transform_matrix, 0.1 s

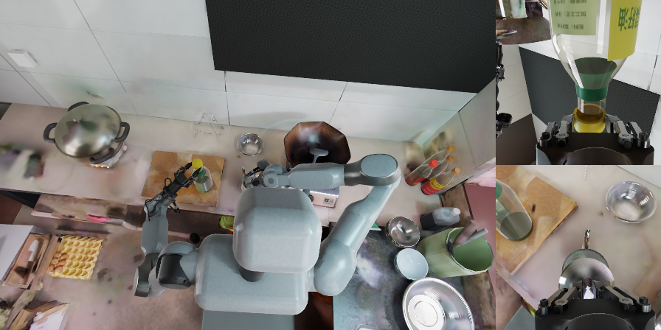R 442 -5 190, 34 25 -91, 59 -81 0, 16. L 479 271 255, 62 -69 37, 74 67 0, 47. Camera -96 8 1368, 47 2 -88, 5 -100 0
right matrix: 0.735 0.588 0.339 0.442 0.532 -0.809 0.250 -0.005 0.421 -0.003 -0.907 0.190; gripper: 0.016
left matrix: 0.249 0.741 0.624 0.479 -0.279 0.672 -0.686 0.271 -0.927 -0.003 0.374 0.255; gripper: 0.047

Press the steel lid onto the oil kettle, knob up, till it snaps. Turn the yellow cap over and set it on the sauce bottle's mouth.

right matrix: 0.733 0.589 0.341 0.453 0.534 -0.808 0.247 0.003 0.421 0.002 -0.907 0.186; gripper: 0.000
left matrix: 0.247 0.741 0.625 0.481 -0.278 0.672 -0.686 0.273 -0.928 -0.004 0.372 0.253; gripper: 0.003
